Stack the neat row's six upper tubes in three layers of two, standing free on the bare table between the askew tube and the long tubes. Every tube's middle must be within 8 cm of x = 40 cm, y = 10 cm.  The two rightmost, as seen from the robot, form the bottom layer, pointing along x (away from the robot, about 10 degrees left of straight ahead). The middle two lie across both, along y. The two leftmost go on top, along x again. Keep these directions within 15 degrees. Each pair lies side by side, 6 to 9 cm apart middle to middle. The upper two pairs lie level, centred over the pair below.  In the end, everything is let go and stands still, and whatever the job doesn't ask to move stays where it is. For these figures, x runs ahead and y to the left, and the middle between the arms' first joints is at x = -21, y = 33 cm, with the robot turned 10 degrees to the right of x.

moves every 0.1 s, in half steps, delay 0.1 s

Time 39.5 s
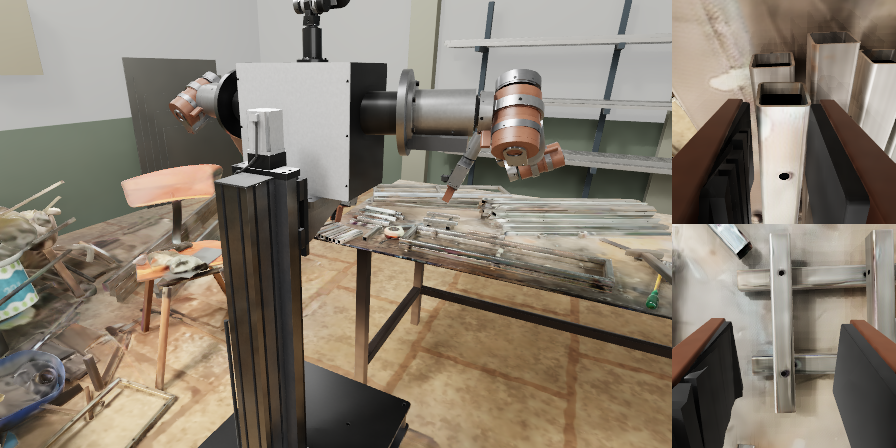C521 R603613613467593515541500591031e625564526 L500632607485598486571500430016e438584619

R500480500499564498500 L522436506500488500490
R487482494499554498500 L553444509499464498490
R472482491499540498500 L581458509501440497490
R441490481499518498500 L605476507500422500490
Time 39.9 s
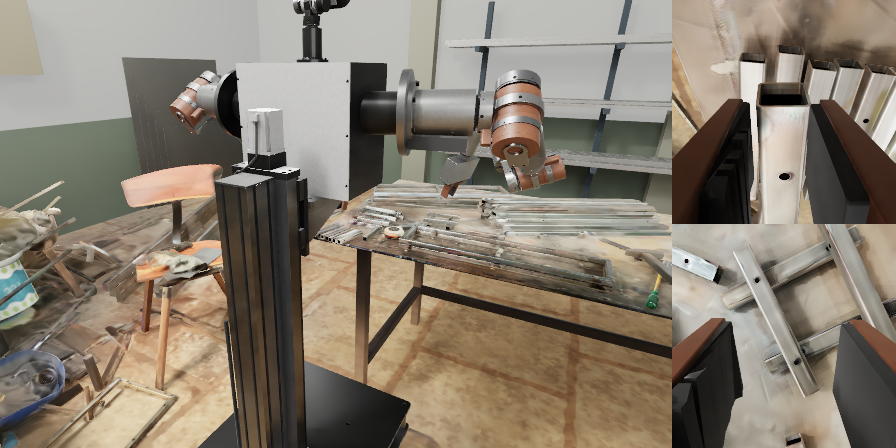C521 R602609612478594527577500563031e624571522 L508621609488598483584500446016e446579619

R415496472 L620492505500410500490
R396500467 L625498505500406500490
R385500464 L625496505499406498490
R387502463 L612496503499416498490
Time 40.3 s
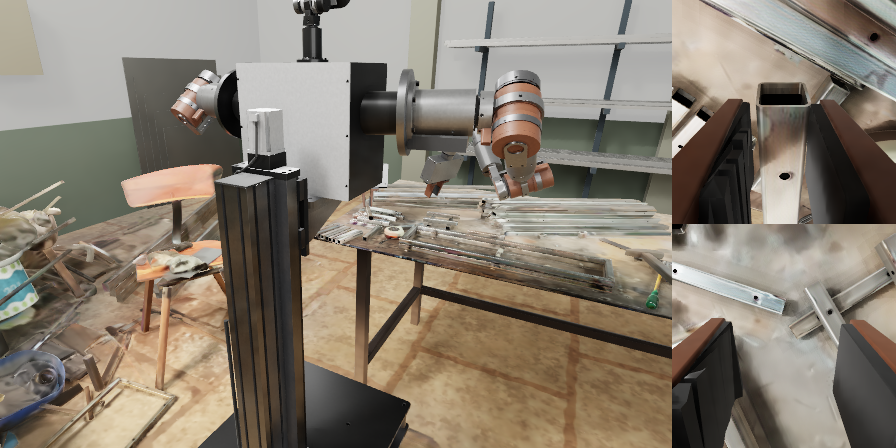C521 R584607606480594528581500559031e616576521 L533619611502598480599500512016e460573611

R392502465 L599496504500426500490
R418500473 L568496503500450500490e534460495
R441500481 L541496500500472500490e515468510
R470500492 L516498504500488500490
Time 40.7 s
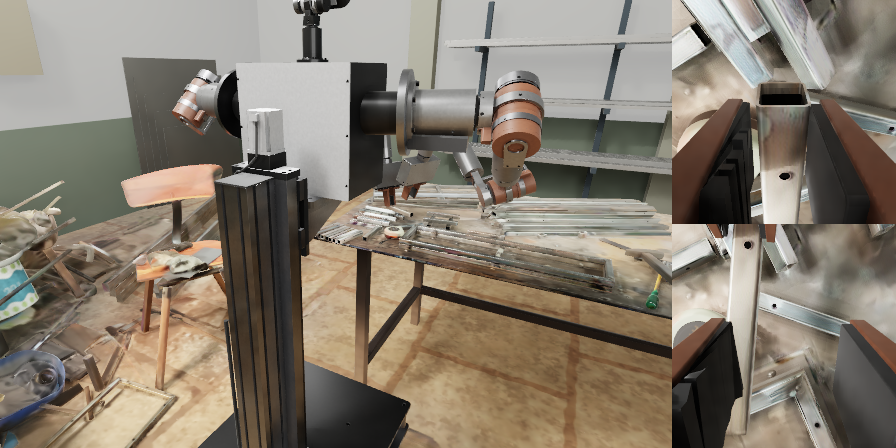C521 R565607600480594528580500560031e606581521 L552619611512598483583500556016e470566606

R492500498 L504498502
hold
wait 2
R498514501
R497528502
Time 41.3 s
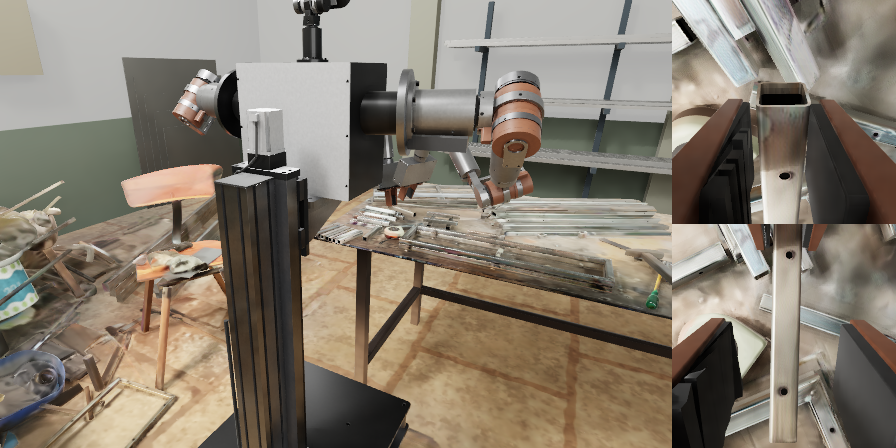C521 R562607599480594528580500560031e605581521 L553619611512598483581500559016e471564607

R497544502501502502500
R496556505
R497546502
R497528499
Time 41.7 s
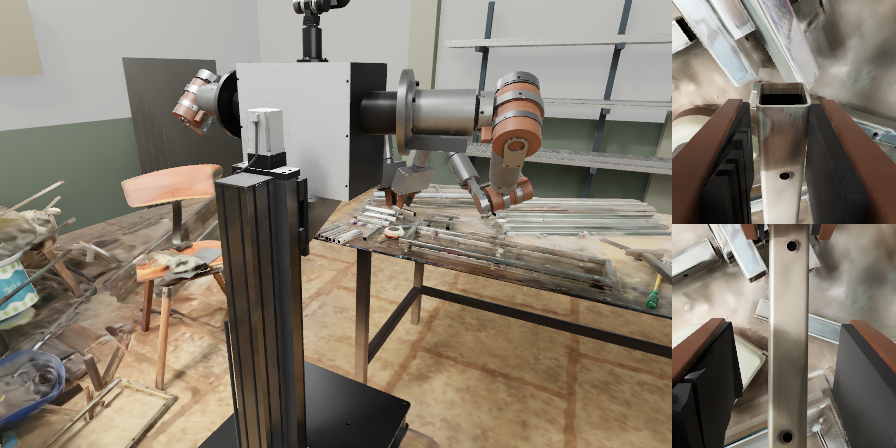C521 R561616600479594529581500559031e604585518 L553619611512598483581500559016e471564607

R497512499500500500468
R500502500500500500468
R500500500500500500484
R500500500500500500484
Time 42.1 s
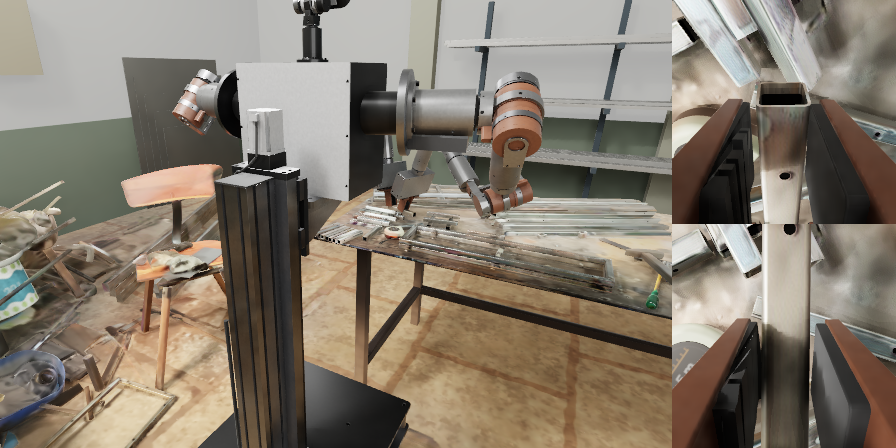C521 R561619600479594529581500559016e604586517 L553619611512598483581500559016e470564607

R500500500500500500484
hold
L500500500500500500514
L500500500500500500513
R507500500 L493498508500500500506
R516500500 L487496517e482490533
R545500518 L472494523500508500500e471492546
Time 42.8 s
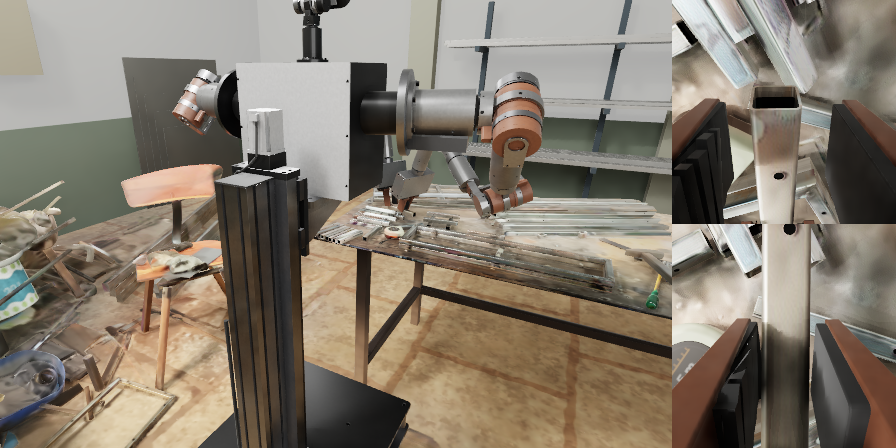C521 R561619600479594528581500559016e604585517 L552618612512598483581500559029e469564608

R573500539 L458492531503516501500
R594502564500512500490 L438496512501540502500
R600504579500522500490 L420500493500564500500
R594510580500550500490 L407502482500580500500
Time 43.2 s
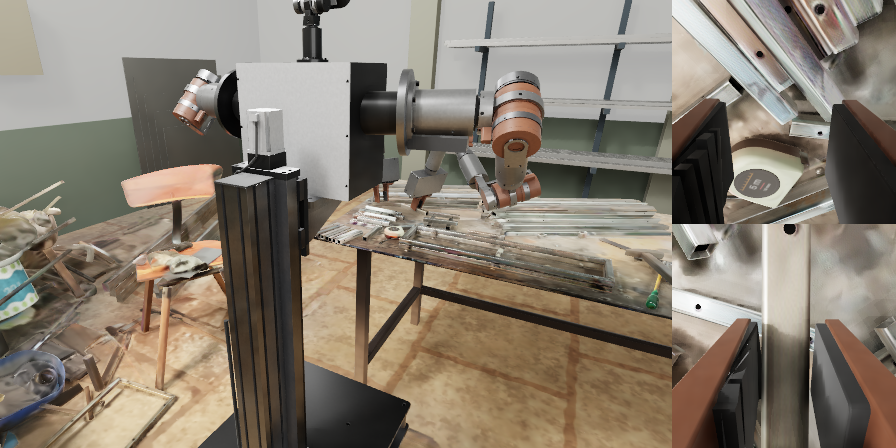C521 R577620610480594529584501555016e609582519 L542616615508598481593500538029e462565616

R587518575502576499490 L395504477501592502500
R557526548502588499490 L394518475500594500500
R531528526500592500490 L394534475500592500500
R509526511500576500490 L406548480501580502500
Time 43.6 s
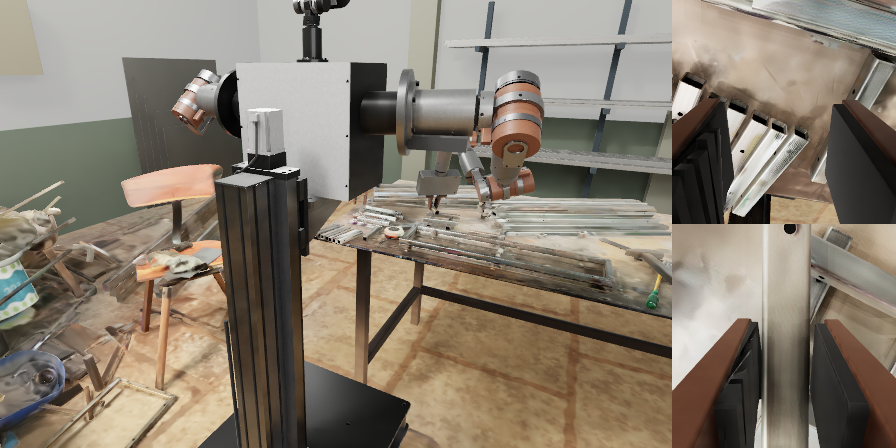C521 R594624623501594535600499499016e605578524 L520618610495598481595499470029e451570622

R497524502502558499490 L421558483501566502500e453544495
R496518500502532499490 L450554489499540503500e469544483
R496510500500508500490 L476546491498516501500
L492526498
